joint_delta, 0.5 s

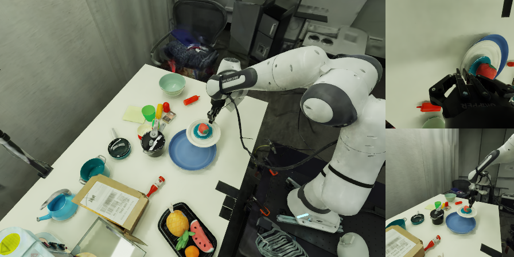R joints -12 20 -13 -119 28 132 -35, 539 -186 92, 6 27 -96, 15 95 28, 15. Camera 349 433 955, 25 -51 -83, -90 -44 0

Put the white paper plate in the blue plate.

R554491526471493544589485
